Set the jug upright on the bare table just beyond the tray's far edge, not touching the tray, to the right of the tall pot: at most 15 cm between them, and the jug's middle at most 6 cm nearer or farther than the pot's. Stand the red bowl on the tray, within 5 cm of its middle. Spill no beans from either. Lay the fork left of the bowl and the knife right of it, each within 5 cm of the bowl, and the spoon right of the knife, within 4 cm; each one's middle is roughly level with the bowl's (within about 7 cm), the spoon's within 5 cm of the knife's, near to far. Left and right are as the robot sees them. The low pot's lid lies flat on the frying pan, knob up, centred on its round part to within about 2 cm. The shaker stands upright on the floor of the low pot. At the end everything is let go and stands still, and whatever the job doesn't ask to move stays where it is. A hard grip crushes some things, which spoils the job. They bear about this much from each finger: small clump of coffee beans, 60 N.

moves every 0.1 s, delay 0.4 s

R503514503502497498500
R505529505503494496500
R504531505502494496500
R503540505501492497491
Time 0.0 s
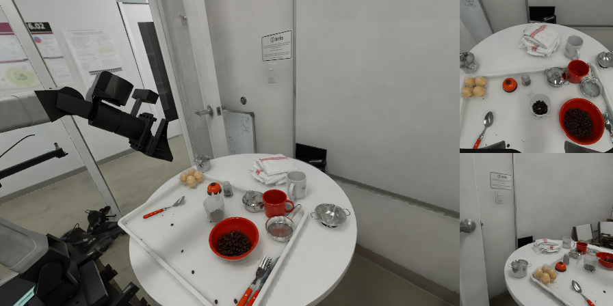C526 R442557379552566554571502430074

R506540509503491495491
R507544510504490494500
R506546510504490494492
R507544512505490494489
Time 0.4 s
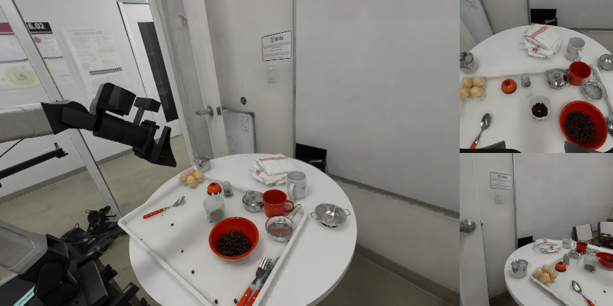C526 R443564380552563557573501432066

R508543513505491494500
R508547512504491495488
R507550511503491495487
R506549510503492495500
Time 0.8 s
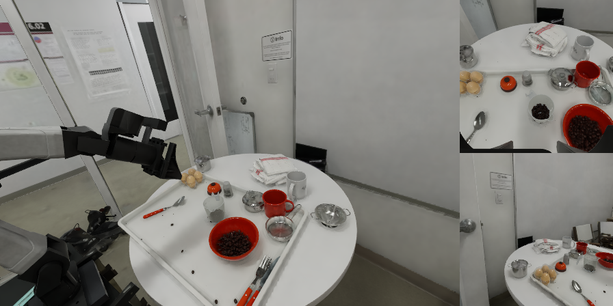C526 R445577382551559563578500437054

R503534507502493496500
R503528507503493495486
R503524506504492494488
R501530504503492495500
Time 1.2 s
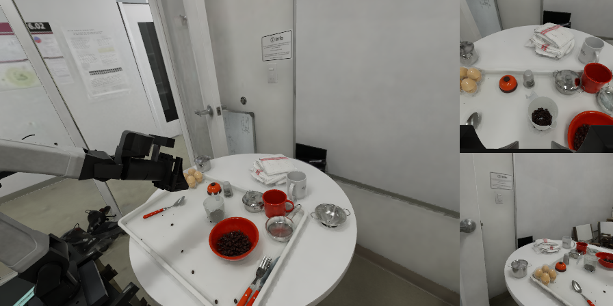C526 R448591384549555567581499441044

R497534501501492498500
R496529501501493498500
R496522502501494498500
R495520501501494498500
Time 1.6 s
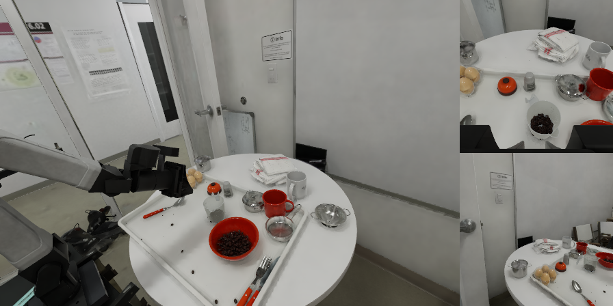C526 R450597387549549572584496445032

R494518499500495499500
R493521497500494499500
R492522497500493499500
R492525497500491498500
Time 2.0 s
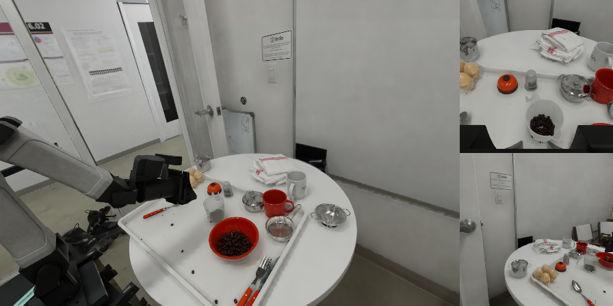C526 R451601388548546575586495448030

R491523497500491499500
R490519497499493499500
R490514497499495500500
R490513496498496501500
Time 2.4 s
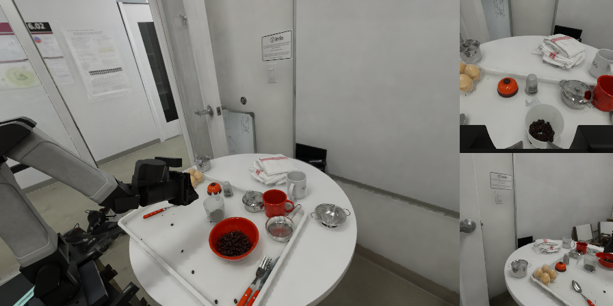C526 R452604389547542578587493452030

R489516495497497503500
R488518494497497503500
R490516494497498504500
R493512496498499503500
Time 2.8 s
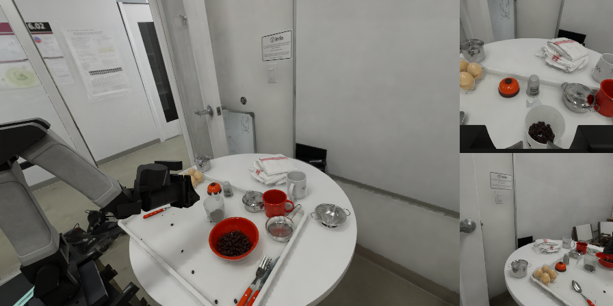C526 R453604389545539580589491454030

R498504499
hold
hold
hold
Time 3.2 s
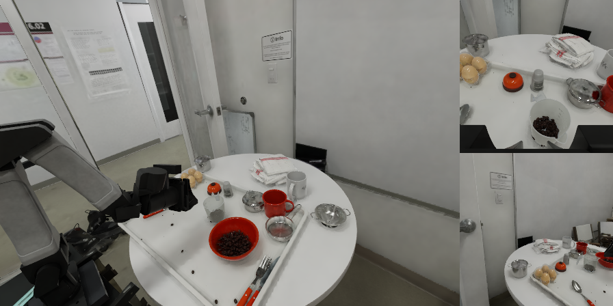C526 R450608388542542580590492457030

hold
R503503509
R507505519
R514507531
R523501542502501497500
R525492537504502496500
R525492533504504495500
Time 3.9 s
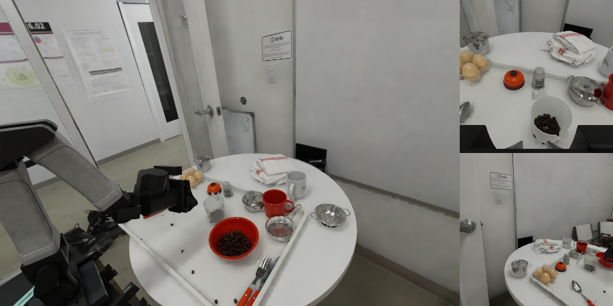C526 R449611388541544580590494457030

R523495529504505496500
R521500530503505497500
R516498523503504498500
R514498516503505498500
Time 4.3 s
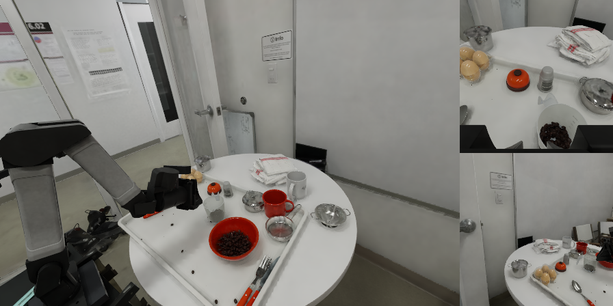C526 R453615398538545581592493461030

R513499512503505497500
R512501512503504497500
R511501512503504498500
R511496512503504497500
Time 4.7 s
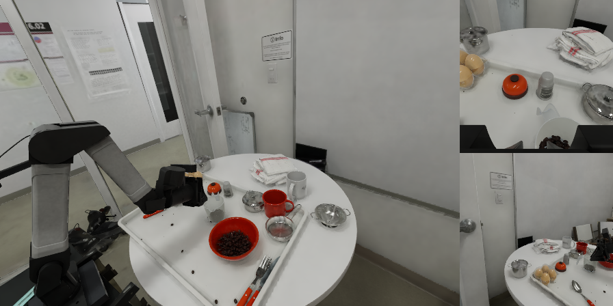C526 R455618404538544581592493461030

R512494512503504497500
R511494512503503497500
R510494511503503497500
R508495509503503498500
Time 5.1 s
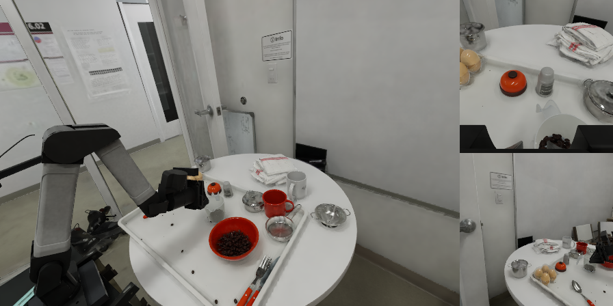C526 R456622404539545580591494460030

R507496508502503498500
R507495508502503498500
R507494507502503498500
R506494507502503499500
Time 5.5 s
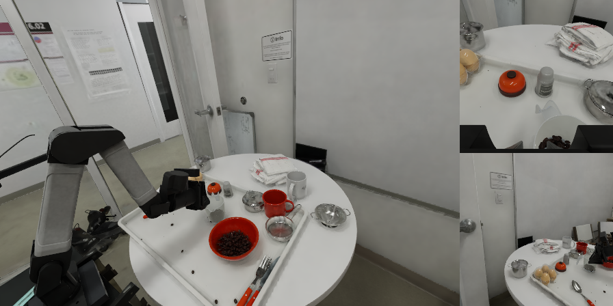C526 R456623405539545581591493460030

R506494507502503499500
R506494507502503499500
R506494507502503499500
R506494507502503499500
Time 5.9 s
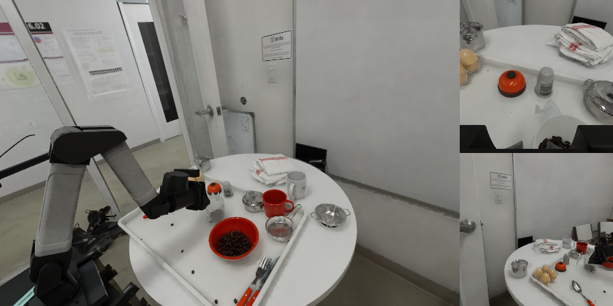C526 R456623405539544581591493460030

R506495505501502499500
R504497503
R502499500
hold
hold
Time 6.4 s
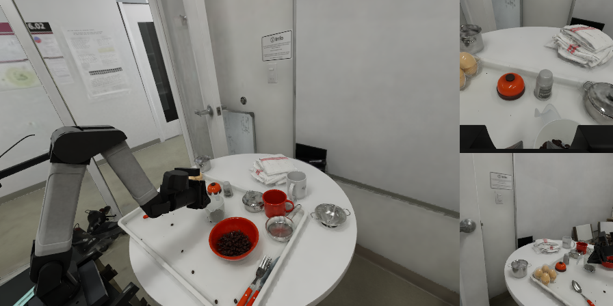C526 R457622406541543581590493458030

hold
hold
hold
hold
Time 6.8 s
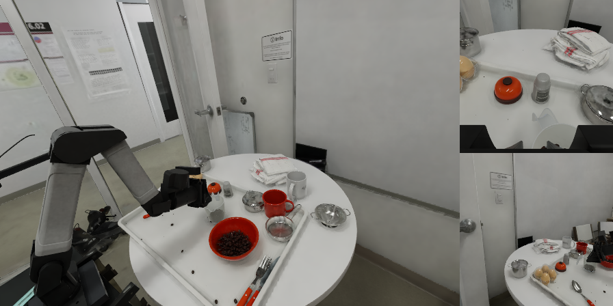C526 R458622407542542580590493457030

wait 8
R499501500500500500470
R499501500500500500470
R499501500500500500485
hold
hold
hold
R501494501501500499497
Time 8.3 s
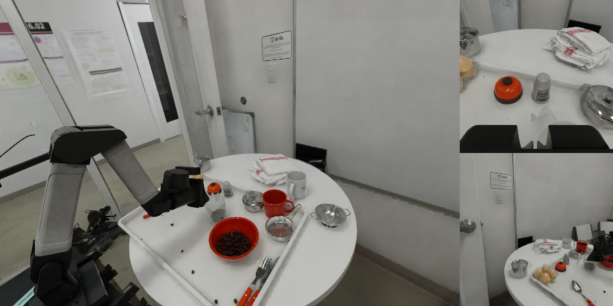C526 R458622407542542580590493457003

R503486503503500497497
R505476505504500495497
R507466507506500494497
R509453509509500491497
R510442510510500489497
R508453508509500491497
R505467505506500494497
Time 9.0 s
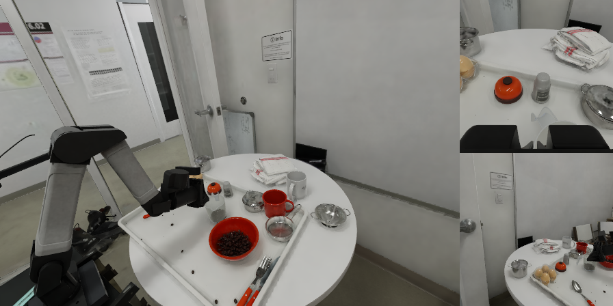C526 R458621407542542581590492457003

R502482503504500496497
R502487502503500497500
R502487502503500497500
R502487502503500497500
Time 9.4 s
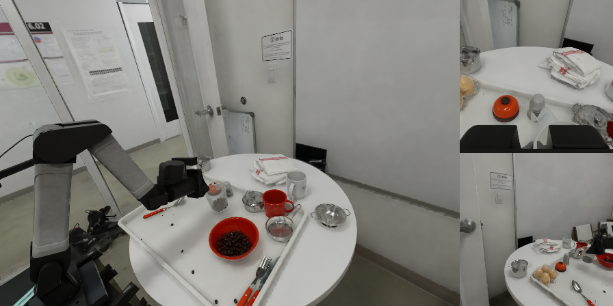C526 R461610409545533583589489456000

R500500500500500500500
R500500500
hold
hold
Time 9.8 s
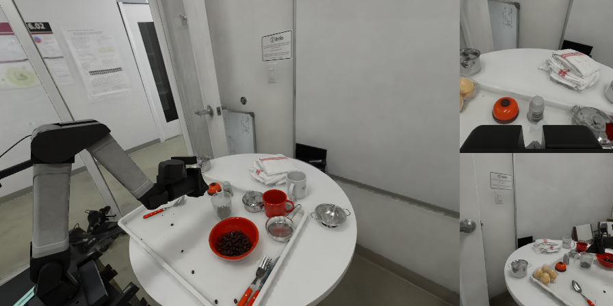C526 R461609409545533583589489456000

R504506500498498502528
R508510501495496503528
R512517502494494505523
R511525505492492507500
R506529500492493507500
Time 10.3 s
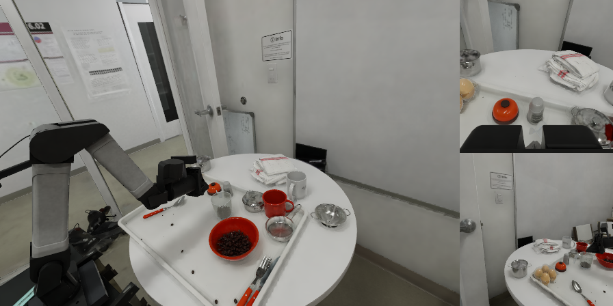C526 R461609409545533583589489456005

R498539497491494508500
R493539497493495508500
R495536499494496506500
R497531500496496505500
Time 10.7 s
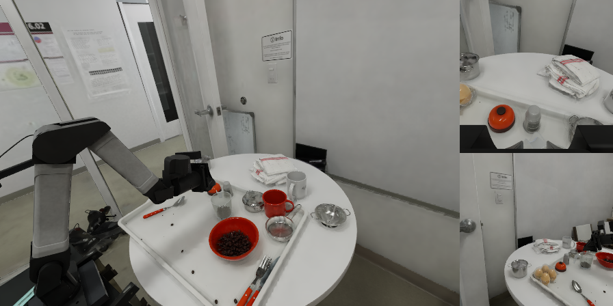C526 R466608412542533584591488460029

R499524501497497503500
R500520502498497502500
R500519502498497502500
R501515502499497501500
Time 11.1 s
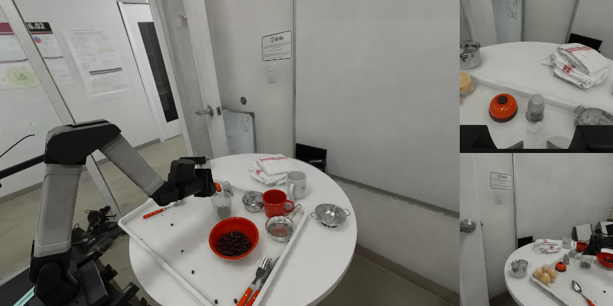C526 R464615411539539583592491462029

R501515501
R499514500499498501500
R500513500
R500511500
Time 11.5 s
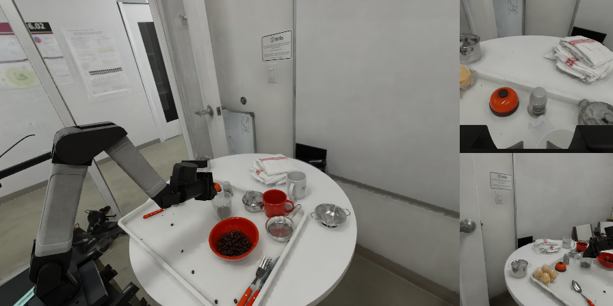C526 R464619411538541583592492462029

R501511500
R501511500
R501511500
R501511500
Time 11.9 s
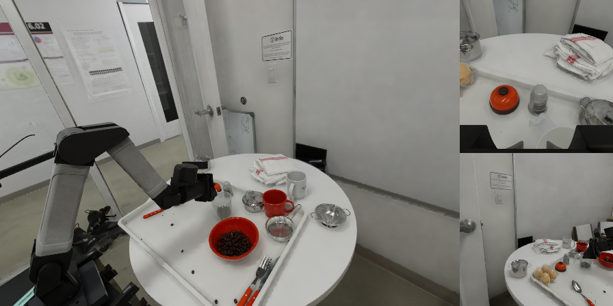C526 R464619411537542583592492462029

R501509500
R501503501
R502497503
R502495503
R502497501
hold
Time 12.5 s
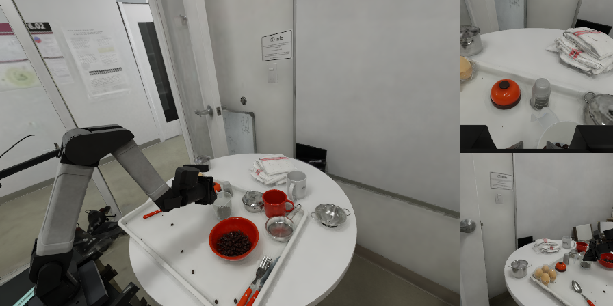C526 R463623411535544583593493464029

hold
hold
R500501499499500500472
R500501499499500500472
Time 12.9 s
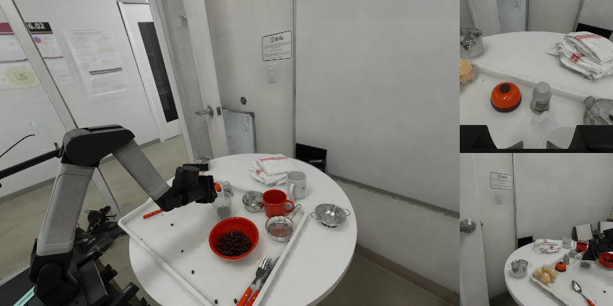C526 R463622412535542584593492465029

R500501499500500500486
R500501498
R500501498
R499501499
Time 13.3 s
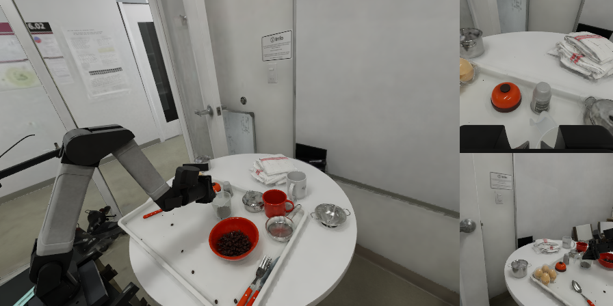C526 R463622412535542584593492465003

R500494501500500500497
R502487502502500498497
R504477504503500497497
R506467506505500495497
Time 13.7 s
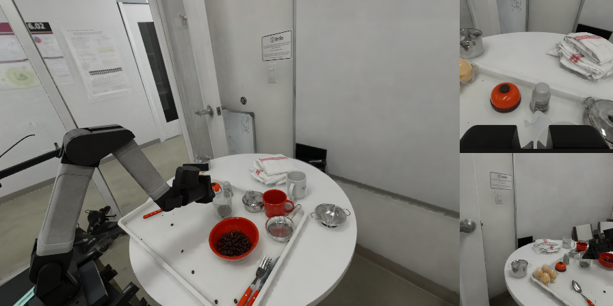C526 R464622412535542584593492465003

R508453508507500492497
R509441509509500490497
R507450507507500492497
R504465504505500495497
R501481502503500497497
R500488501
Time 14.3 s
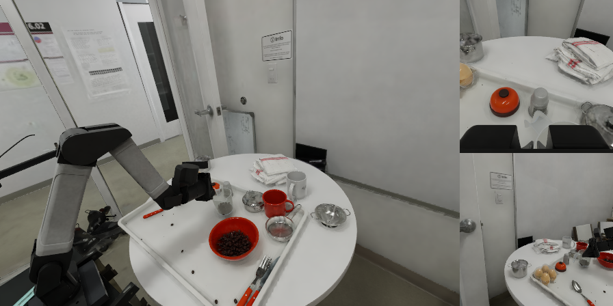C526 R465615413537537585593489464004

R501488501
R500488501
R500488501
R500489501
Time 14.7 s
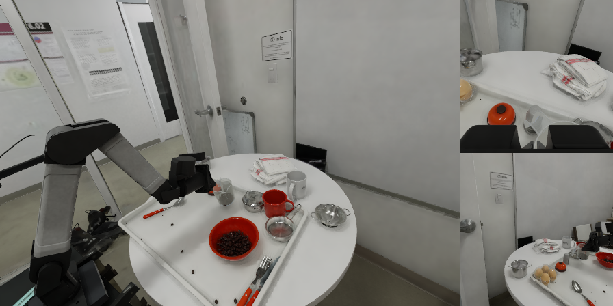C526 R466609414538533586592487464004

R500492500
R499497500
R499502499
R498504499
R498503499
R499503499
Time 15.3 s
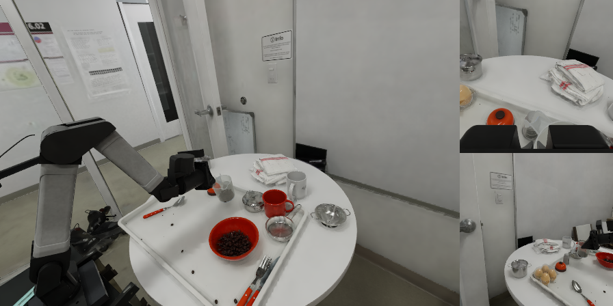C526 R467606415539531587592486464004

R499503499
R498503499
R499503499
R499502500
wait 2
R497496513499500501497
R495490527499500502497
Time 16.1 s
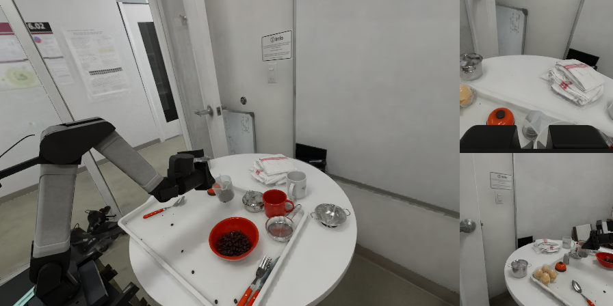C526 R466606414539531587592486464004

R496488530
R496483540499501501497
R498486541498503502497
R500490542497505503497
R502498530497505503497
R501509529495505504497
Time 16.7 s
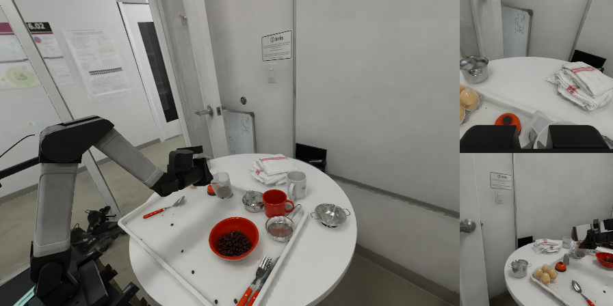C526 R463603422535531588594487467004

R500521530493505506497
R499524537492505506497
R497521529493504505497
R497520530494504504497
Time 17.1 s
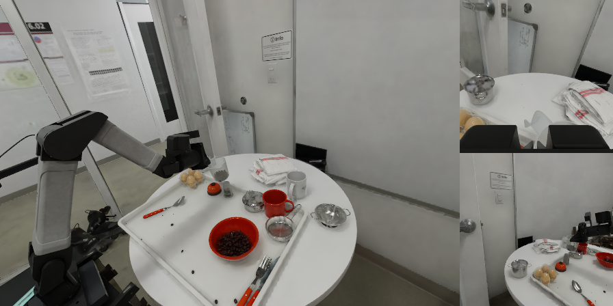C526 R462594435535527590594486468004

R500521532494505504497
R503523540495505504497
R500524530495504504497
R498527529494504504497
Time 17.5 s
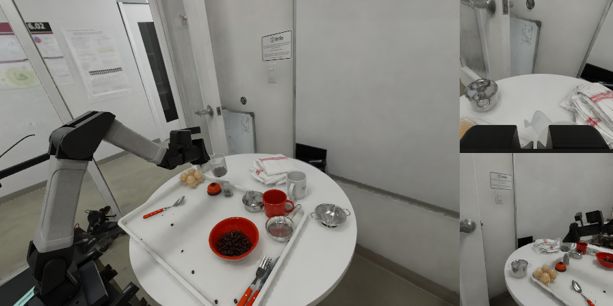C526 R460596446534531589594488468004

R499530531494504504497
R501531539494504503497
R499529528494504503497
R496531527493504503497
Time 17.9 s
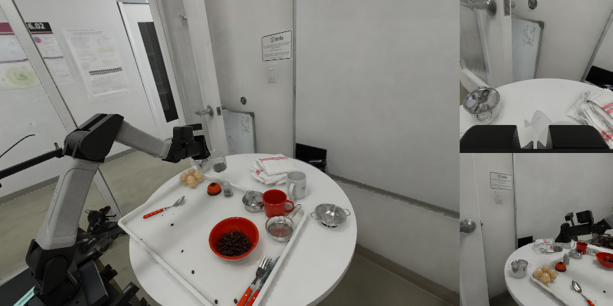C526 R459597457534533588594489468004

R496534529493504504497
R499534536494504503497
R495542534493504504497
R492547527492503505497
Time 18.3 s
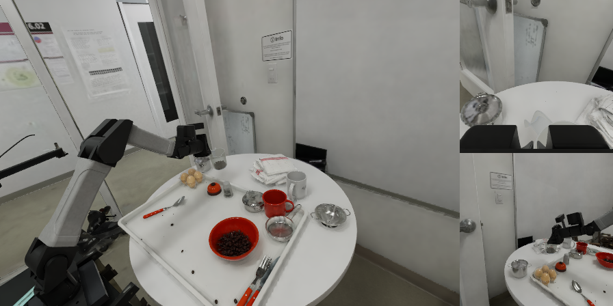C526 R458601468533534588594490468004

R491549520491503506497
R494546512491503505497
R497543505492504504497
R499539500493504503497
